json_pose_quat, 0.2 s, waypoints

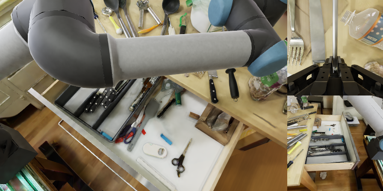R 764 -436 285, 0 0 -100, 61 -79 0, 9. Camera 241 -459 833, 35 29 -89, 65 -76 0
{"arm": {"position": [0.764, -0.436, 0.285], "rotation": [0.000, -0.946, -0.325, -0.001], "gripper": 0.009}}

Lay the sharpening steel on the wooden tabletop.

{"arm": {"position": [0.764, -0.436, 0.281], "rotation": [0.003, -0.946, -0.325, -0.001], "gripper": 0.000}}
